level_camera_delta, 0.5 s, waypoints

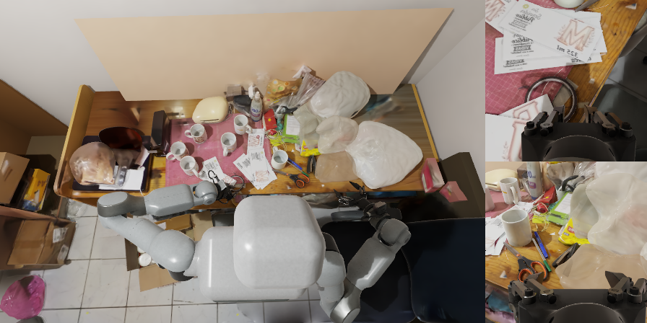R 458 1145 296, -34 59 74, 90 -2 43, 89. L -57 1274 311, 42 86 28, 55 0 -84, 32. Camera 1320, -2 94 35, 100 2 0

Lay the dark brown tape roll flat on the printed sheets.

L521539512499501500499
